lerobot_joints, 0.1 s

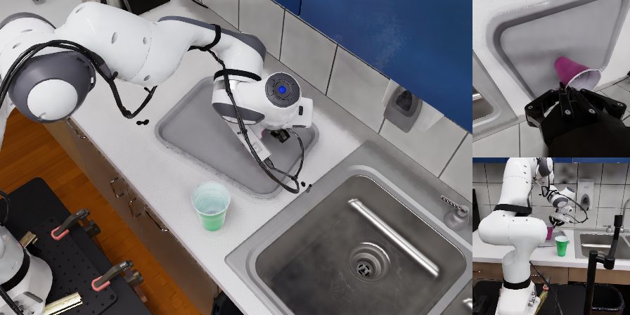R joints 0 34 -16 -102 51 136 -49, 695 -105 104, 30 35 -89, 0 93 36, 7. Camera 104 -623 1063, 39 43 -81, 74 -68 0
{"j1.pos": 0.1, "j2.pos": 33.6, "j3.pos": -16.2, "j4.pos": -101.6, "j5.pos": 51.0, "j6.pos": 135.9, "j7.pos": -48.7, "grip.pos": 8}

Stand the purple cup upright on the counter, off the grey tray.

{"j1.pos": 2.7, "j2.pos": 30.1, "j3.pos": -17.1, "j4.pos": -104.4, "j5.pos": 49.5, "j6.pos": 136.1, "j7.pos": -45.1, "grip.pos": 9}
